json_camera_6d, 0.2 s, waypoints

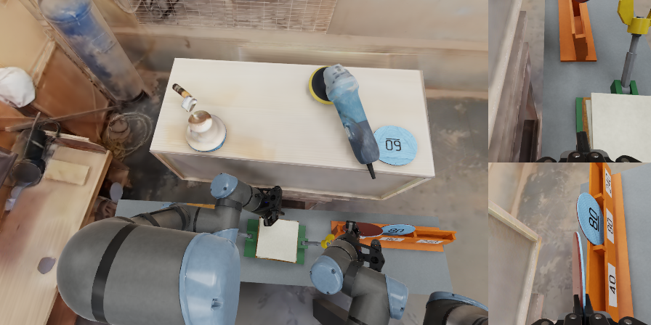R 368 233 831, 59 -9 80, 4 100 8, 5. L 133 185 926, 63 39 67, -13 90 -41, 0. Camera 1770, -3 -35 -94
{"right": {"position": [0.368, 0.233, 0.831], "rotation": [0.807, 0.014, -0.591, 0.040, 0.996, 0.078], "gripper": 0.005}, "left": {"position": [0.133, 0.185, 0.926], "rotation": [0.766, -0.173, -0.620, -0.126, 0.904, -0.408], "gripper": 0.000}}

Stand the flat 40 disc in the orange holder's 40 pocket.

{"right": {"position": [0.399, 0.252, 0.845], "rotation": [0.856, -0.059, -0.514, -0.095, 0.959, -0.268], "gripper": 0.000}, "left": {"position": [0.133, 0.185, 0.926], "rotation": [0.766, -0.174, -0.619, -0.126, 0.904, -0.409], "gripper": 0.000}}
